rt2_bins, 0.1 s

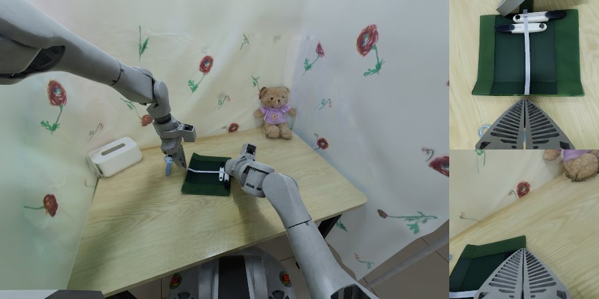R 479 -10 18, 79 17 -59, -7 -93 -37, 0. L 450 197 32, 4 -13 -99, -99 10 -6, 0. Base. Camera -112 24 578, 78 -1 -63, -1 -100 -1

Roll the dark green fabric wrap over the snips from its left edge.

0 128 128 128 128 128 128 255 130 125 128 123 128 128 255 128 128 128
